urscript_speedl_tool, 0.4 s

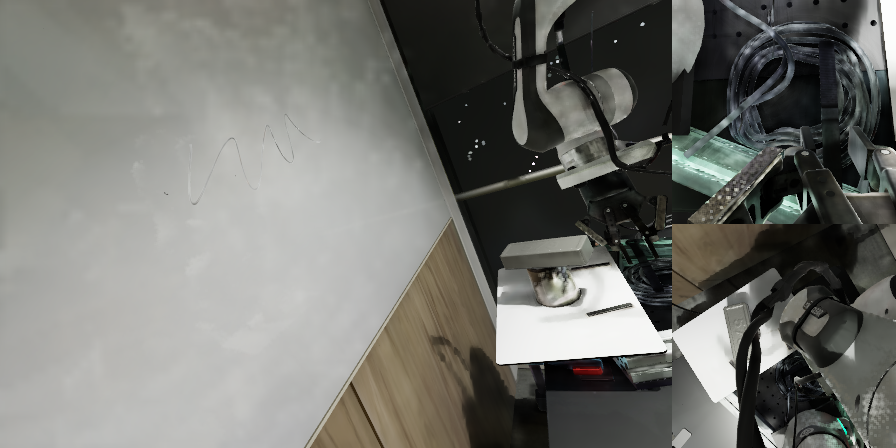R 421 382 557, -12 90 -43, -86 12 50, 32. Camera 435, -8 18 98, 91 42 0

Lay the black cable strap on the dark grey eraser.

speedl(in_tool([0.001, -0.001, 0.003, 0.00, 0.00, 0.00]), a=5)
rq_move(255)
